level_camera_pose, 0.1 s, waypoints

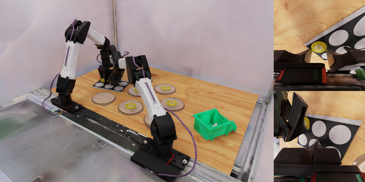R -161 601 1191, -27 70 67, 90 43 -9, 0. L -225 604 1268, 9 99 6, 58 -1 -81, 58. Camera 621, 0 49 87, 100 0 0
R460650548473570567590543491000 L444651567509599506558499419058

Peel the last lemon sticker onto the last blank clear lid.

R461657546475574563591540489000 L446644571513598513558503419051
